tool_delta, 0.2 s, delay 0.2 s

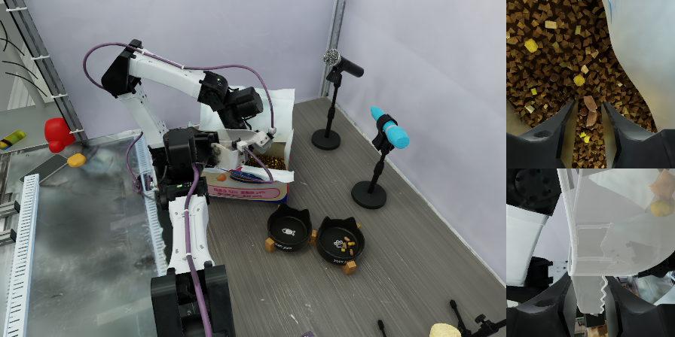R -148 531 629, 15 19 97, 12 97 -20, 26. L -29 718 720, 38 88 -30, -60 -1 -80, 22. Camera 843, 0 72 70, 100 0 0

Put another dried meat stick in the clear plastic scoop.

R500500500500500500474 L496499509500500500501
